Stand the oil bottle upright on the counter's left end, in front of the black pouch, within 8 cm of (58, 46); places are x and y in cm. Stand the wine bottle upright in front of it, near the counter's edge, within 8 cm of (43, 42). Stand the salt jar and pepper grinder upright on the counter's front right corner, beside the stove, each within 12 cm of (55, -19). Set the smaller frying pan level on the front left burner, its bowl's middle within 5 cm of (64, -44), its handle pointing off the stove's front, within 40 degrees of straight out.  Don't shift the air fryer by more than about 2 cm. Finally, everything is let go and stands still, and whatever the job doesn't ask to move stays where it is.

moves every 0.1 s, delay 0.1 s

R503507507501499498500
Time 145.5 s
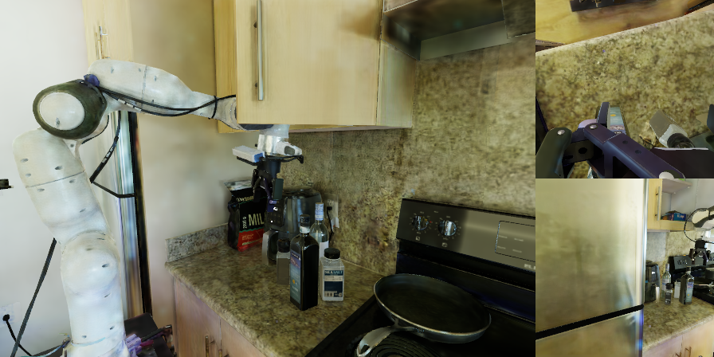C508 R495553448483598502452489587088e397485398

R507514514501498495500
R510524523502498492500
R511532530502497491500
R510533530502497491500
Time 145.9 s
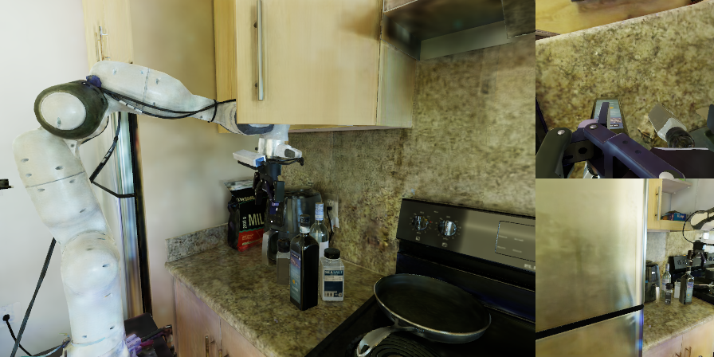C508 R497557452487599504450490586088e397485398

R510534531502498491500
R511534531503498490500
R511534531503498490500
R511534532503498489500
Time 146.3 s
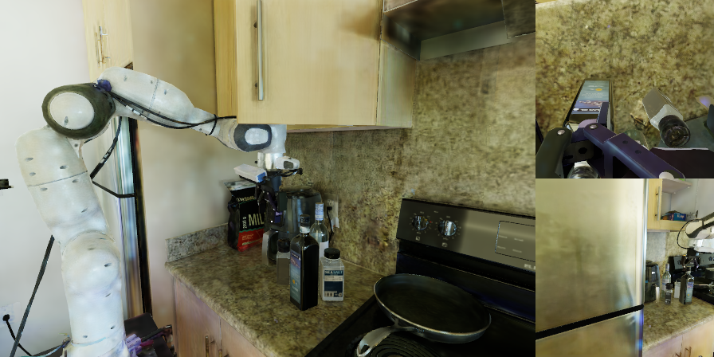C508 R501567462496600507446492584088e398485400

R510534533503499489500
R510533532503499489500
R510530531503499489500
R510526527503499489500
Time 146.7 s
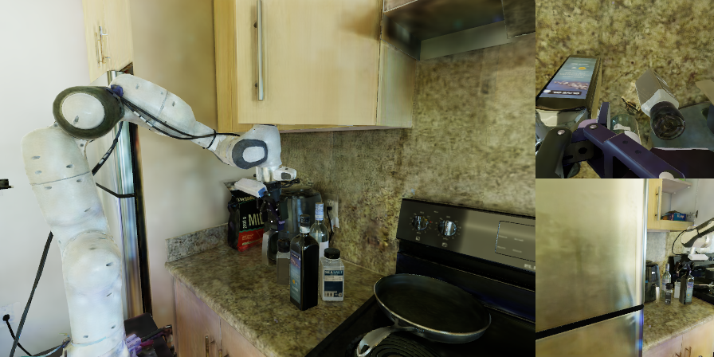C508 R504577472506599511443495582088e400485402

R509521523502499490500
R508517518502499492500
R506512513501500493500
R506508511501500494500
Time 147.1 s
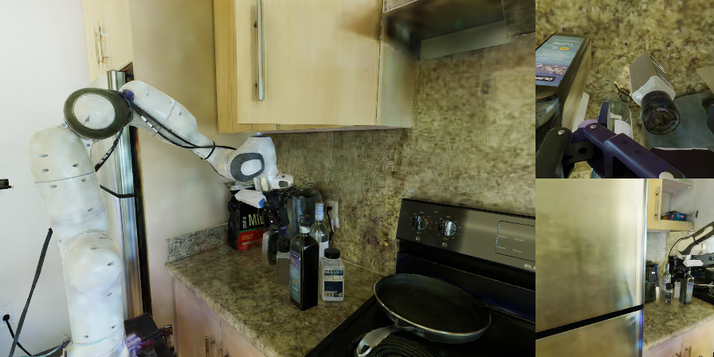C508 R507584480514598514441497581088e402486405

R506506510501500494500
R505504510501500494500
R504504509501500494500
R504504509501500494500
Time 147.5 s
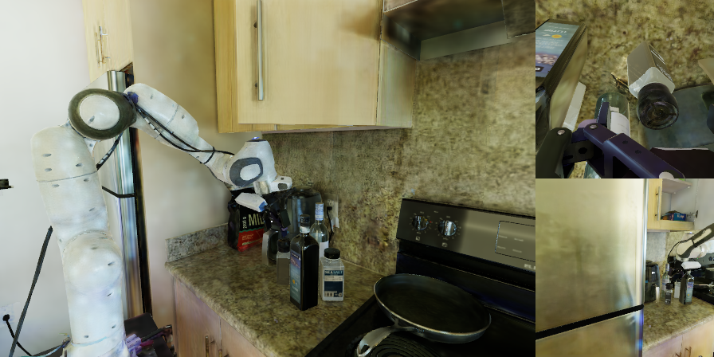C508 R508586483519597516441498581088e403486406

R504505508501500495500
R503504507501500496500
R502503504501500497500
R501502502
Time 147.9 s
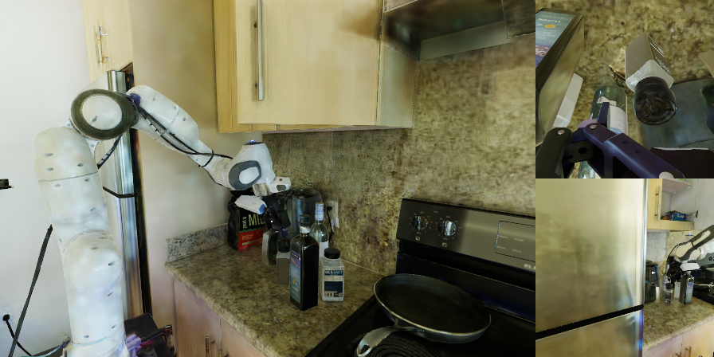C508 R509587485523596518440499580088e403486407

R501501501
hold
hold
hold
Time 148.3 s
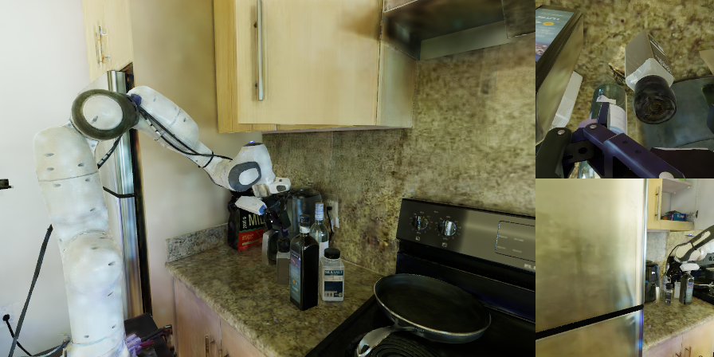C508 R509587485524595519440499580088e404486407

hold
hold
hold
hold
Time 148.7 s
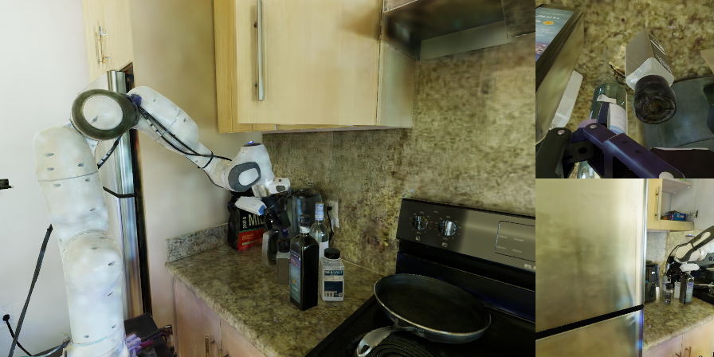C508 R510588486524595518440500580088e404486407

hold
R502507503500500500494
R504515507500500500494
R508528513500500500495
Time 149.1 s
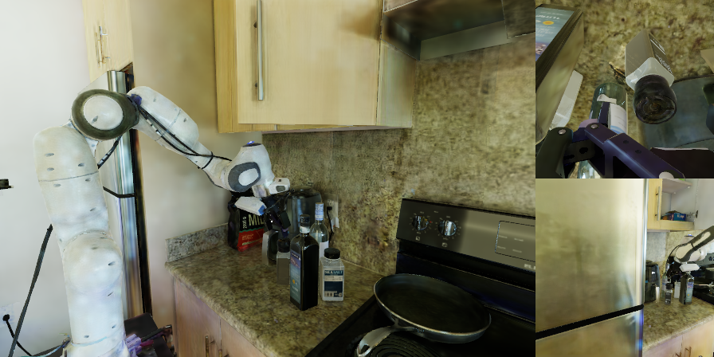C508 R510588486525595519440500580084e404486408

R513538517
R512533514
R514531514
R517528514
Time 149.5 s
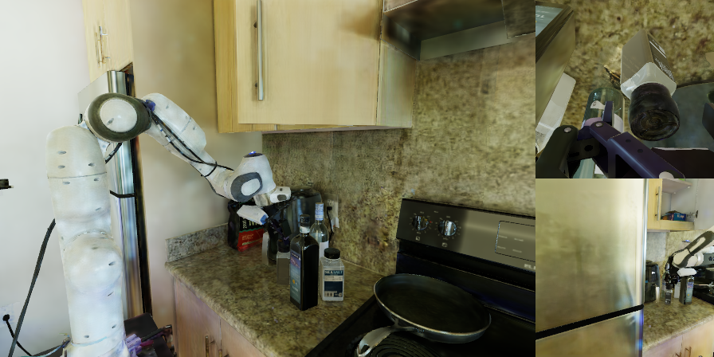C508 R511597489525595519440500580081e409487412

R515517512
R515515511
R514514510
R512509509
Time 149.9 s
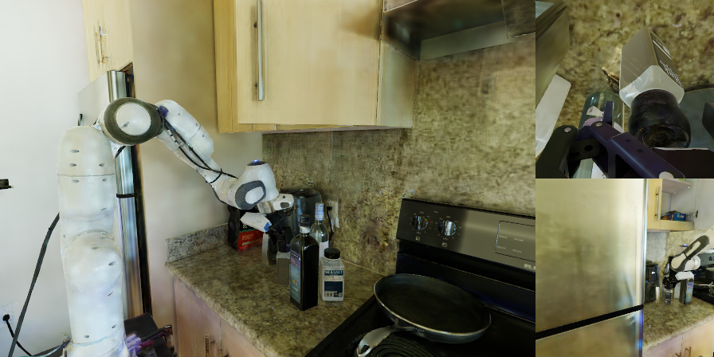C508 R514604491525595518440500580081e414489416

R509506507
R507502505
R506500504
R505499504
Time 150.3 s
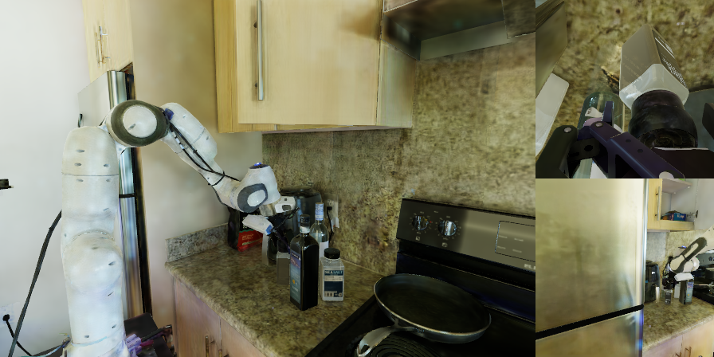C508 R515606492525595518440501580081e416490418

R505499504
R504499503500501501460
R502500502500501501460
R501501501500501501460
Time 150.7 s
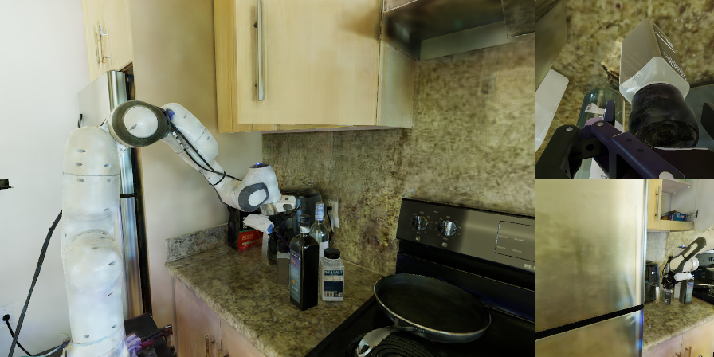C508 R516605493526595518440501580074e417490418

R499501500500500501460
R498500499500500501460
R498500499500500501460
R498500499499500501460
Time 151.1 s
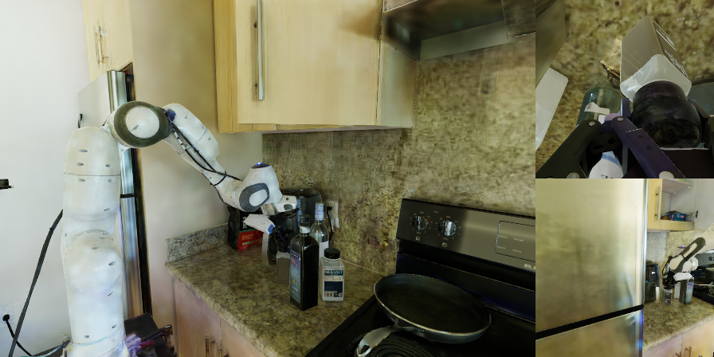C508 R517605493525595518441500581054e417491419

R498500499499500501460
R498500499
hold
hold
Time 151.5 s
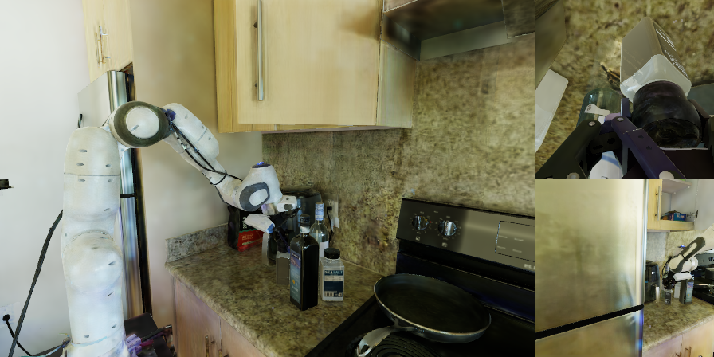C508 R517605493525595518441500581054e417491419

hold
R499492499
R499484499
R500476499
R500469499
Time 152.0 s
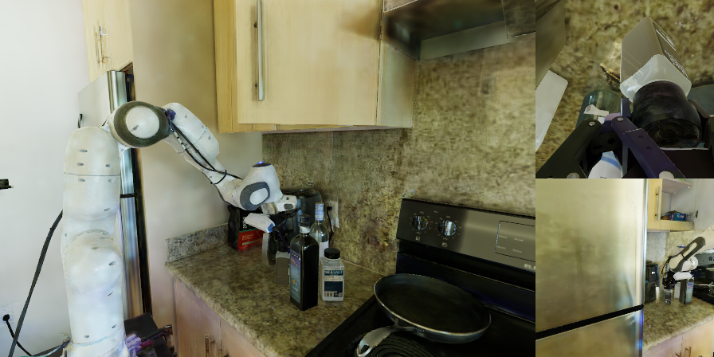C508 R516605493523596517441500581054e417490419

R500473498
R500480498
R500488498
R500492498
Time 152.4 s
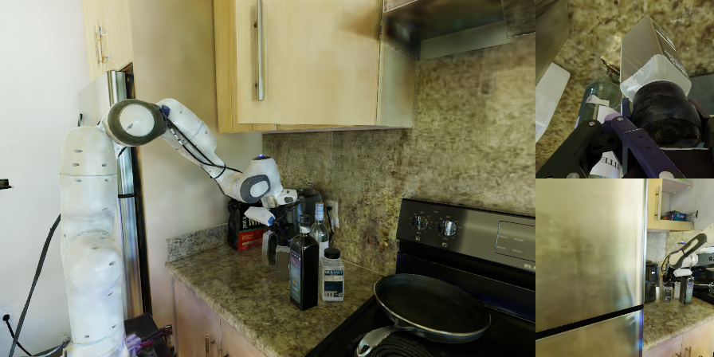C508 R516599494523596517441500581054e415490417

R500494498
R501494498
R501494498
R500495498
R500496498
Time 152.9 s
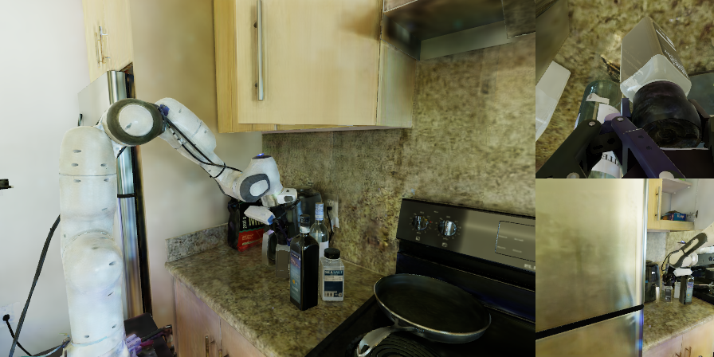C508 R516598494524596518441500581054e414489417

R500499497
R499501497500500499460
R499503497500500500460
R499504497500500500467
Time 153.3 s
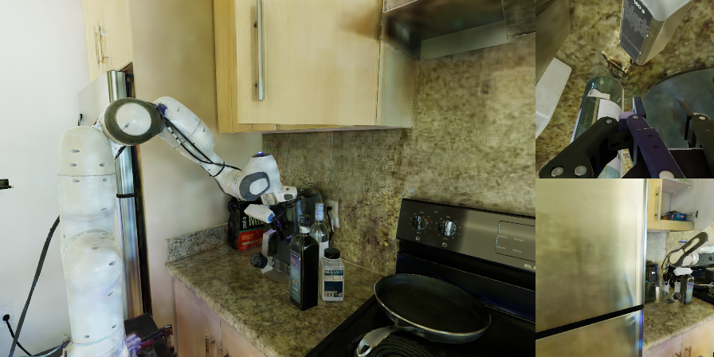C508 R517597494524595518441500581029e414489416

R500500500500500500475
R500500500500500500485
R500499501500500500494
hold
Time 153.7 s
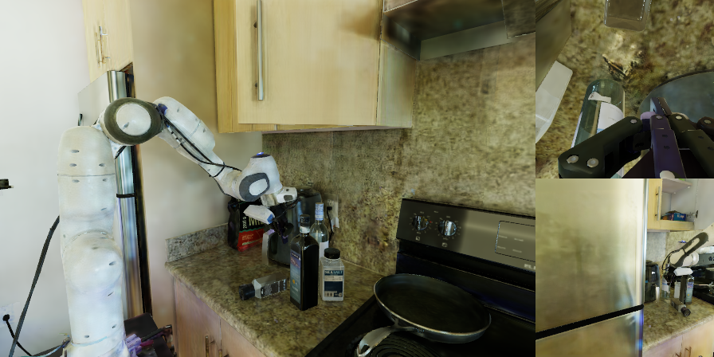C508 R516597493524595518441500581000e414489416

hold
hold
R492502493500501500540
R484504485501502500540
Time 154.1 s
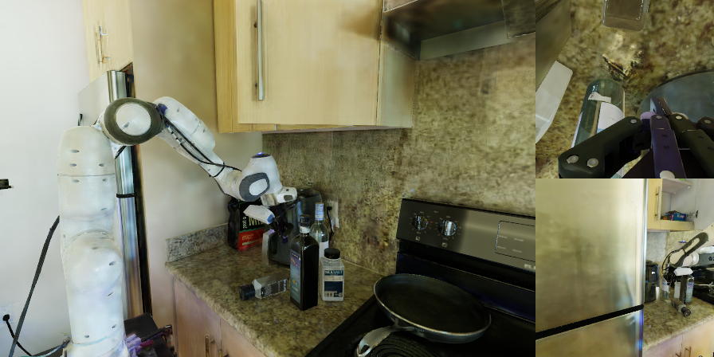C508 R516597493524595518441500581001e413489416

R474509476502503499540
R469511469502504499540
R465512466503505498540
R473508474502504498540
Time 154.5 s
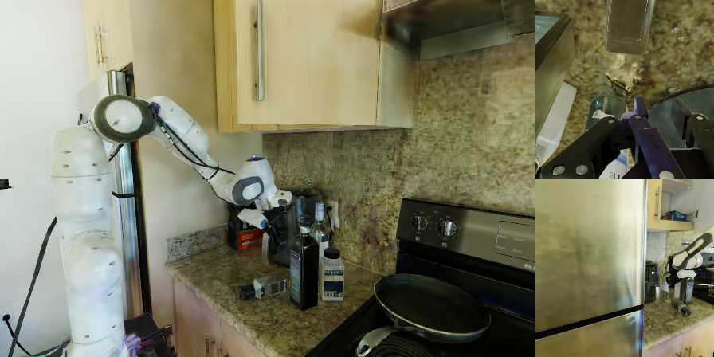C508 R510601487524596517444499583034e410488412

R475511474503504498540
R477513475503504498540
R479516475503504498530
R482515477503503498522
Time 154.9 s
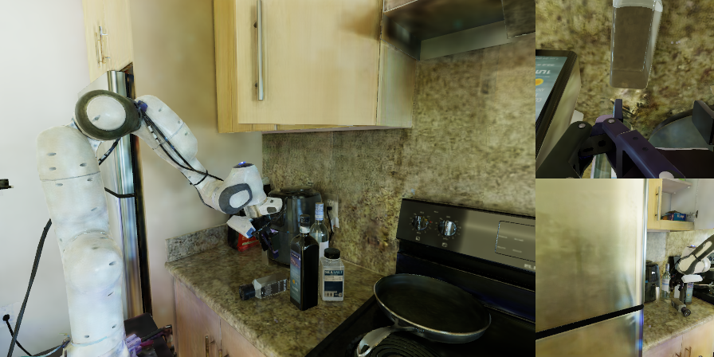C508 R502605480525595518447498585071e404486407

R488509482502503497512
R493508486502502497500
R496507488502502497500
R498507490502502498500
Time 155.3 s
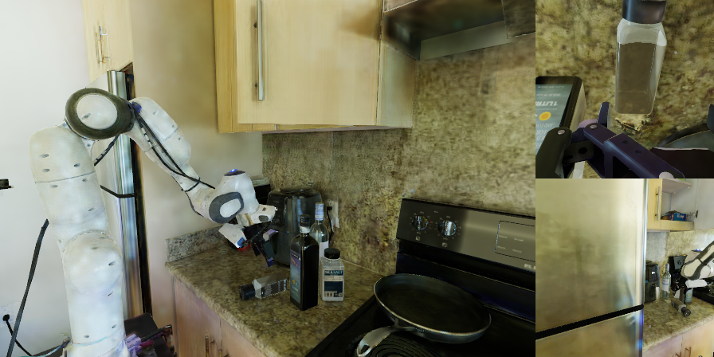C508 R497609475526595518449497586088e402486405

R499506491501502498500
R500505492
R501504493501502498500
R501504493501502498500
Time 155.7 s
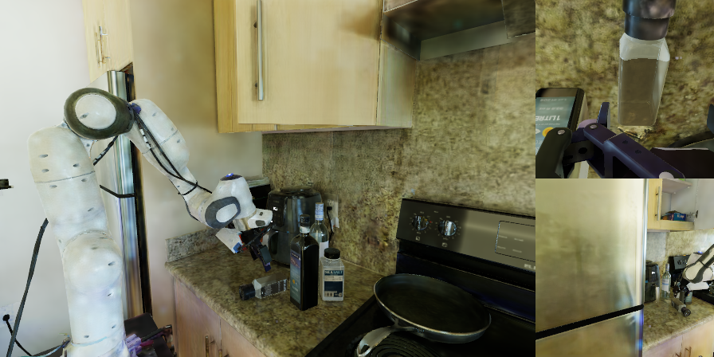C508 R495612473526595518450497587088e402486405

R501504493502502498500
R503502495
R504500496
R505498497
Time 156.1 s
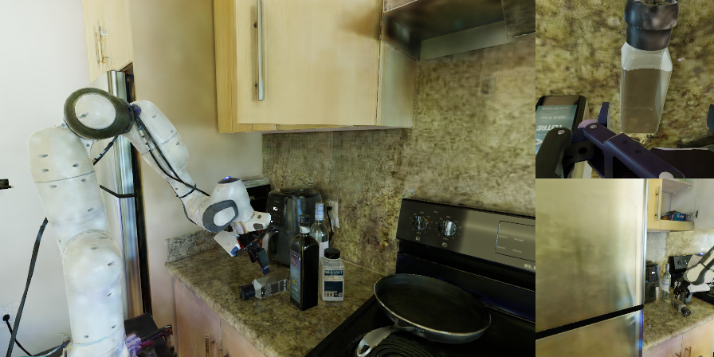C508 R493614471526595519451497587088e402486405

R506497498
R506497498
R506497498
R505498498
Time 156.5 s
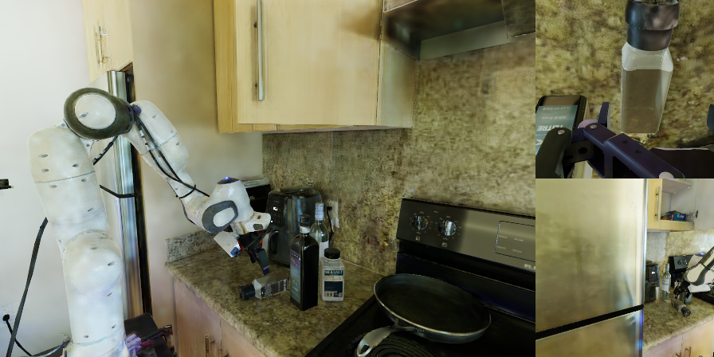C508 R494614471527594519451496587088e402486405

R503499499
hold
hold
R499500502
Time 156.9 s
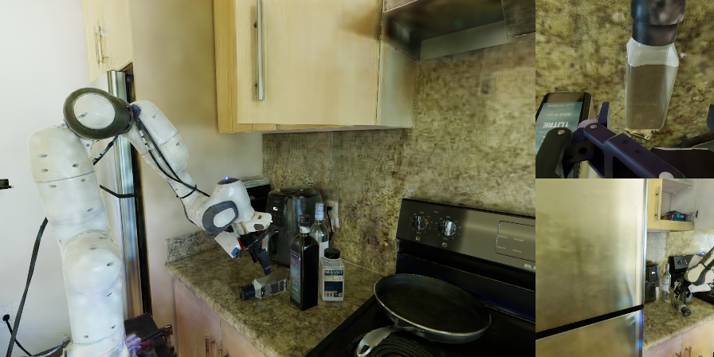C508 R495614470528594519452496588088e402486405

R499500502
hold
hold
hold
hold
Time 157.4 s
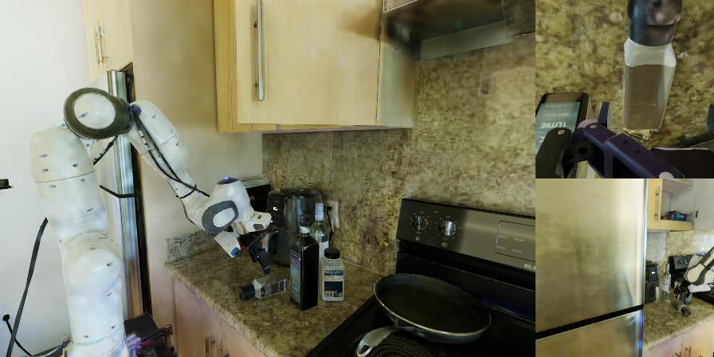C508 R495614471528594520452496588088e402486405

hold
hold
hold
hold
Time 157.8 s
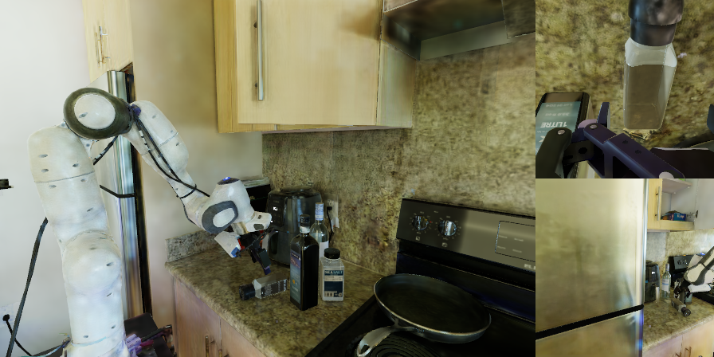C508 R495614471528594520452496587088e402486405

R501508501499499500494
R502516503499499500494
R504531504
R507543505
R508548505
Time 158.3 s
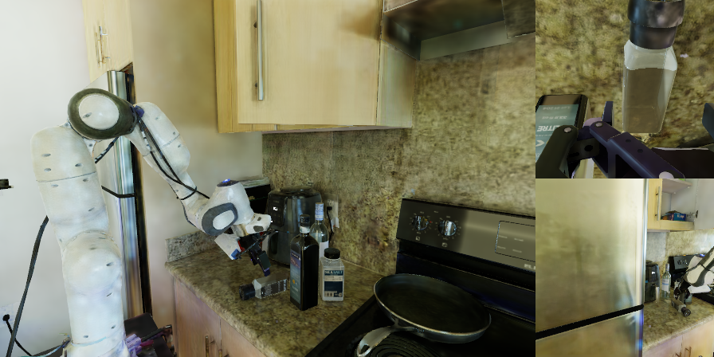C508 R495616471528594520451496587081e404486407

R508548505
R508540506
R509533506
R509521507
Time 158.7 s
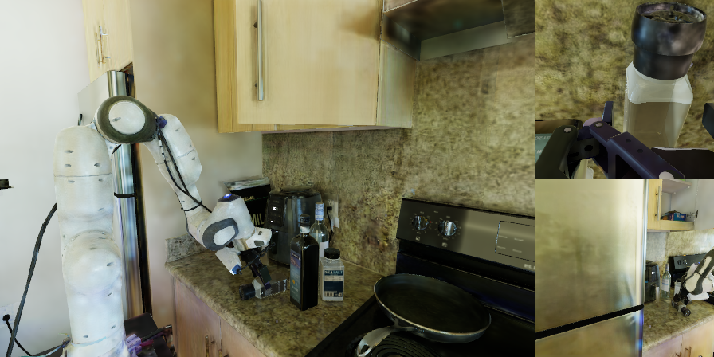C508 R495628471528594519451497587081e413488414

R509513506
R508507505
R507504504
R506503504
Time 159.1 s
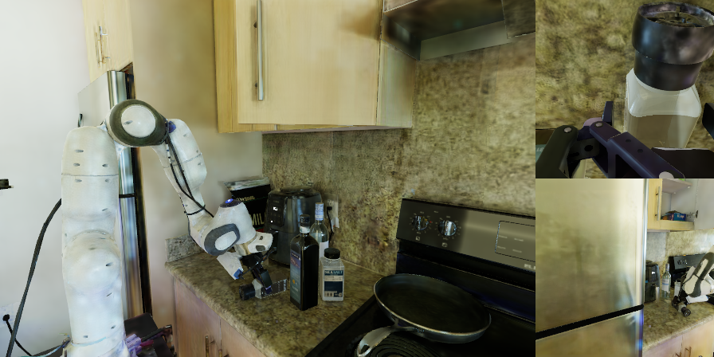C508 R496632472528594519451497587081e417490417

R505504504
R504504503500500500460
R503504502500500500460
R502503501500500500460
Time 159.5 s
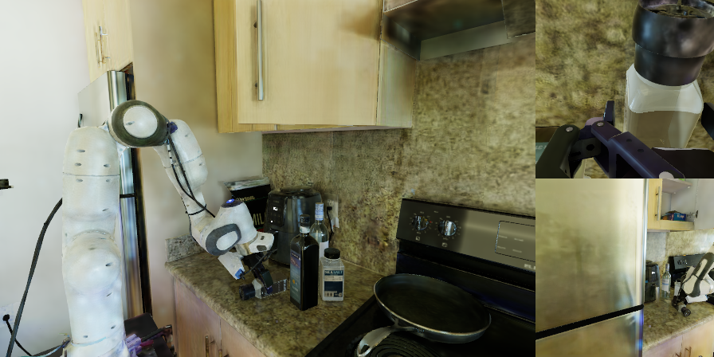C508 R497632472528594519451497587074e417490417

R501501500500500500460
R500500500500500500460
R499499500500500500460
R499499500500500500460
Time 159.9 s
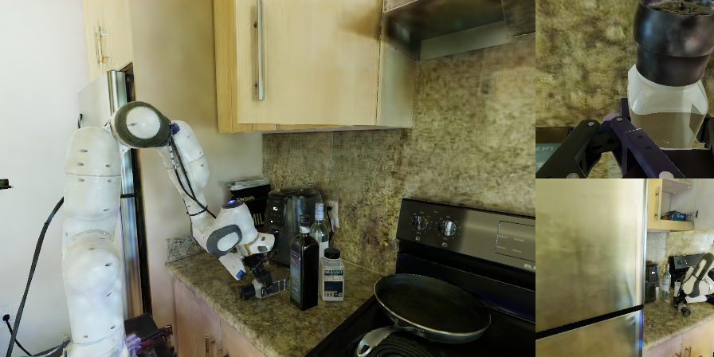C508 R498633473528594519451497587055e418491418

R499499500500500500460
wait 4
R499489500
R499478500
R499469500
R498462499
